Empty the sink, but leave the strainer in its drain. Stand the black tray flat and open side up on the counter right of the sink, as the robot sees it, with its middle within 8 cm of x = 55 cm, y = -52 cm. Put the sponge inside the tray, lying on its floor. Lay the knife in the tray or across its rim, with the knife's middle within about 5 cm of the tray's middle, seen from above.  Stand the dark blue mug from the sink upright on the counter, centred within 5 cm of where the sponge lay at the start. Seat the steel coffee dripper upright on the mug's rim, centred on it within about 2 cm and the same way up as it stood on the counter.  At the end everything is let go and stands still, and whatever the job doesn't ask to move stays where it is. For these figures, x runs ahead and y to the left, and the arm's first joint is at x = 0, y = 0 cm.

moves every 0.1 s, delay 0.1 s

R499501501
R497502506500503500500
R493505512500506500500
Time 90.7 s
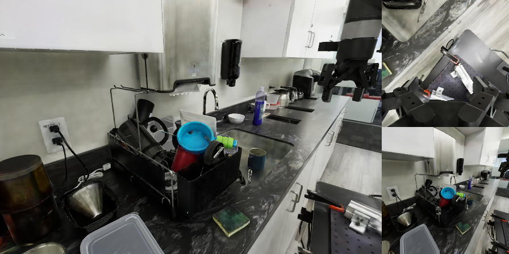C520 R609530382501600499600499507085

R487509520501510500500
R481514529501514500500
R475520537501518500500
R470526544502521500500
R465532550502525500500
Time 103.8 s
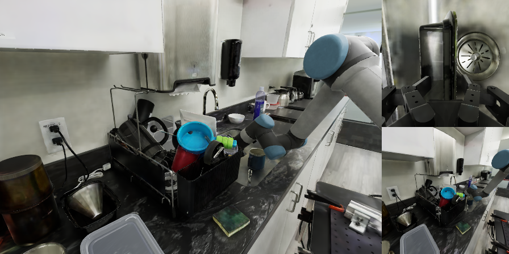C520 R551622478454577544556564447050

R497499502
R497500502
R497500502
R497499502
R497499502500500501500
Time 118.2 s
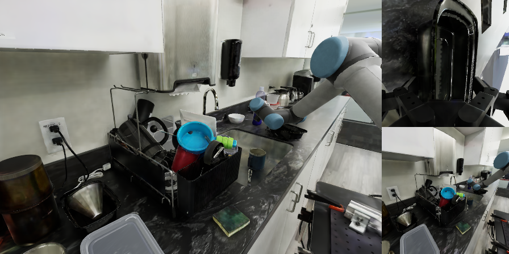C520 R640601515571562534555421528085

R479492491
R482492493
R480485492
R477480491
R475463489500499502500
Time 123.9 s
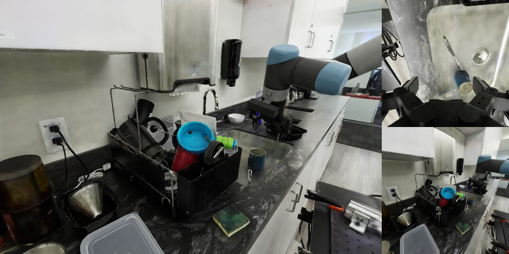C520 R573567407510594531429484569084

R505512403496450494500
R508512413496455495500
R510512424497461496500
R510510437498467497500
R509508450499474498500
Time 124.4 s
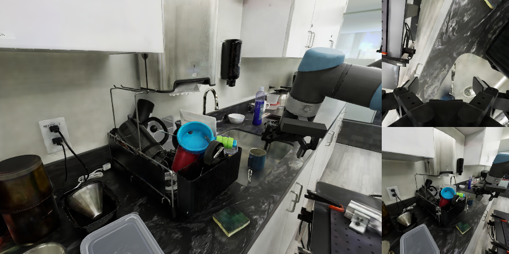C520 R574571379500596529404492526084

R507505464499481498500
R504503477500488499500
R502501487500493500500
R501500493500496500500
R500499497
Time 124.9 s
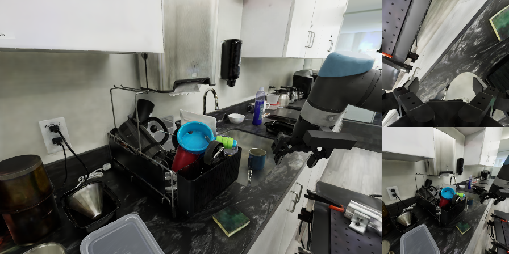C520 R576573368497596528400495508084

R500498498
R499498499
R499498499
hold
hold
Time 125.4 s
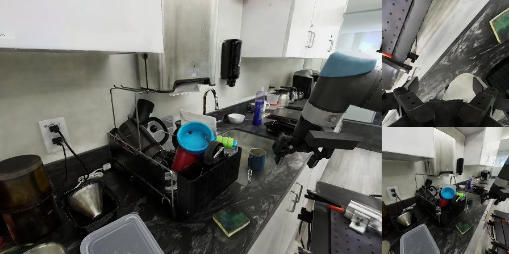C520 R576573368496596528400494506084

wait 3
R494502500500498500500
R477507498500491499500
R452517494499481498500
R426530486499471497500
R405545477499462496500
R393559466499456495500
R415550470499465496500
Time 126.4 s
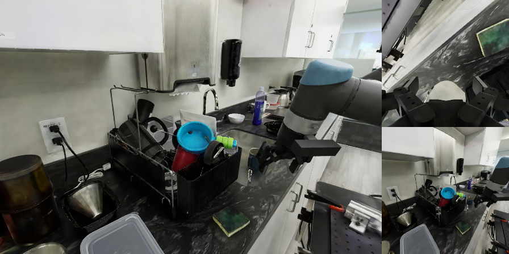C520 R561579365493596526401497485084

R419556464499466497500
R430555463499469497500
R443548467499475498500
R460536476500482498500
R476524485500489499500
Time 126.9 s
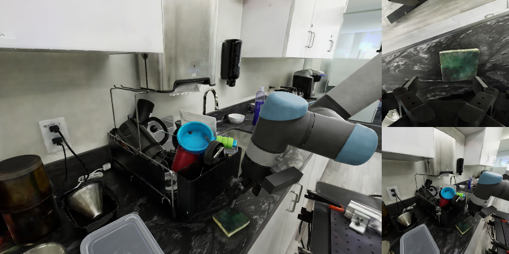C520 R537594355488597521413500451084

R487514492500494499500
R494508496
R497505498
R498503499
R499502500
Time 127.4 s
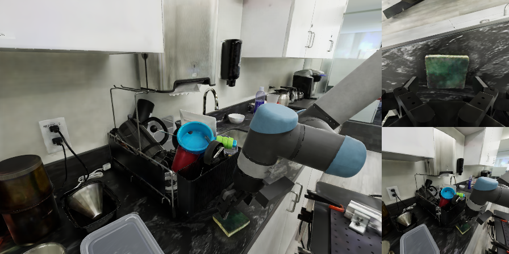C520 R532599352487597520416500445084

hold
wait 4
R499503503502501497500
R497506504504501494500
R495508506506502491500
R494509506507502490500
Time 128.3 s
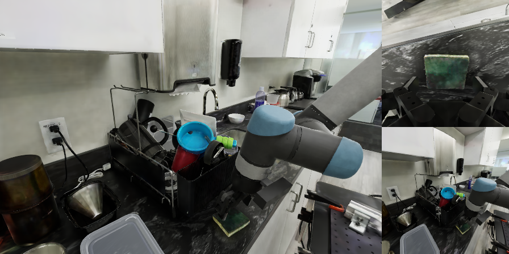C520 R532600352489597521416503445084

R495508505506501492500
R497508503504501494500
R498509502503501496500
R499510501502500497500
R500510501
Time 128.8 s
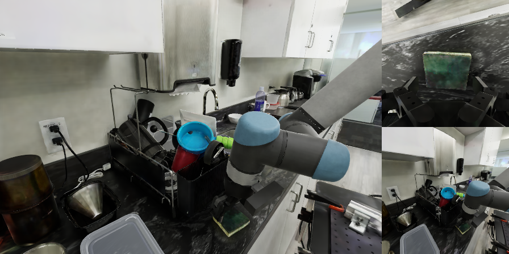C520 R530602354497596527416512447084

R500509500
R500509500
R500507500
R500506500
R501505501
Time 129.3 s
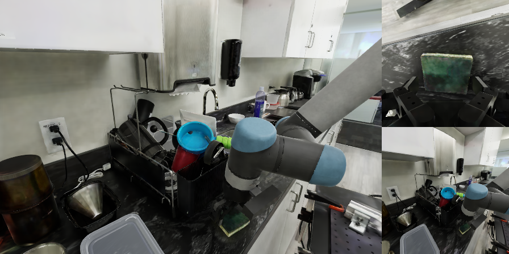C520 R530605354498596528416513447084

R502505501
R502504501
R503505501
R503505501499501501500
R503505501498501502500
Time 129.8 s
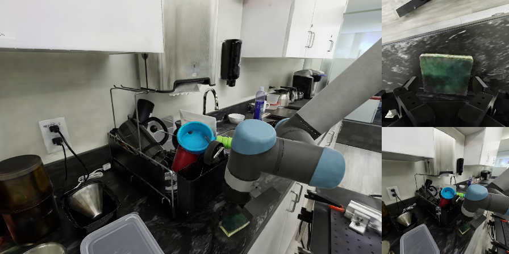C520 R530606354498596528416513447084

R503506501498501503500
R503506501497500503500
R503505501498500502500
R503505501497500503500
R502505501497500504500
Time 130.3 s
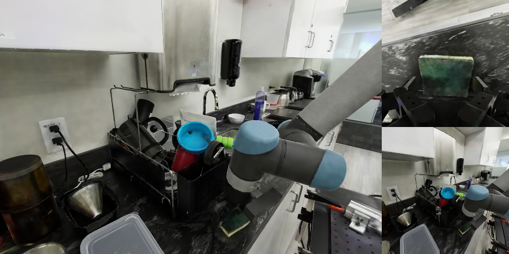C520 R530607354495596526416510447084

R502505501496500506500
R502505500496500507500
R502505500496500506500
R502503500497500505500
R502502501498501503500
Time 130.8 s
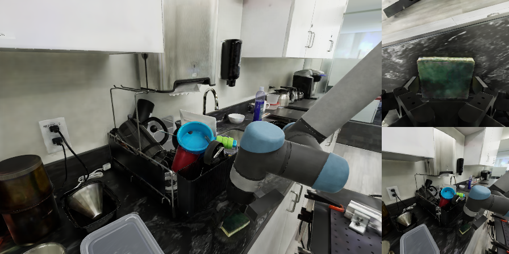C520 R530608354489597522416503446084

R502501501
R502501501
hold
hold
hold
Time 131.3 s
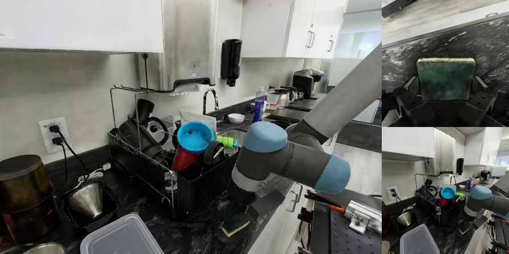C520 R531609354487597521415500447084

hold
hold
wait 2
R499499500500499500476
R498498499500499500476
R498498499500499500476
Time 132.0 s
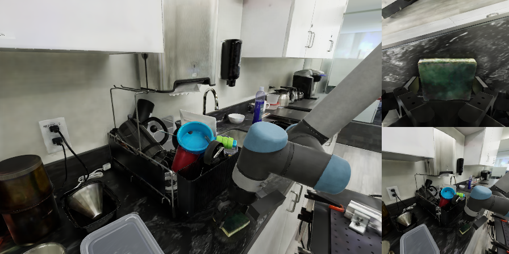C520 R531609354487597521415500447084

R499498499
R500484498500500500488
R501470497500500500492
R506450498500500500492
R510435500500500500492
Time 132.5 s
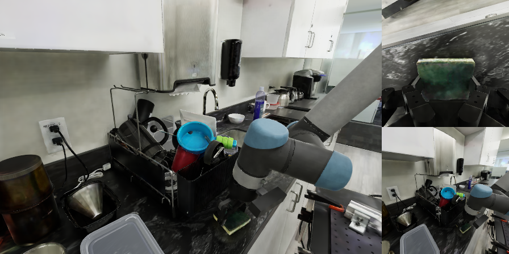C520 R531606354488597521415500447069

R518427502500503500490
R525425504500507500490
R533428506500512500490
R540432507500517500490
R547437508500522500490
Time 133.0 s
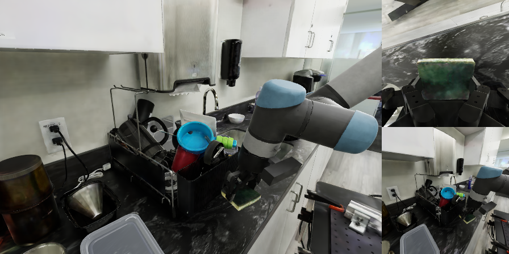C520 R537585355488597521413500451069

R552441509500526500490
R556444509500528500490
R557446509499529500490
R558447509499530500490
R559448510499530500490
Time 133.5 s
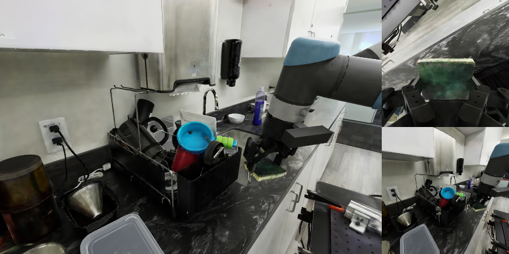C520 R552567357494597523403500475069

R559448510500531500490
R559448510500531500490
R545461507500523499490
R530473505500516500490
R517484503500509500490
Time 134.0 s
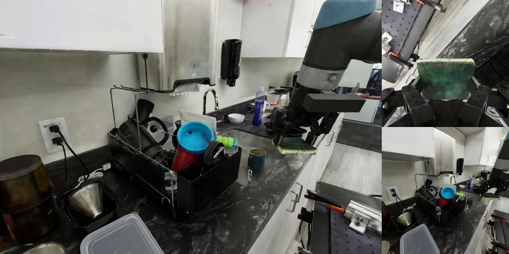C520 R569552360501597523400500505069

R508492502500505500490
R504496501
R501498501
hold
hold
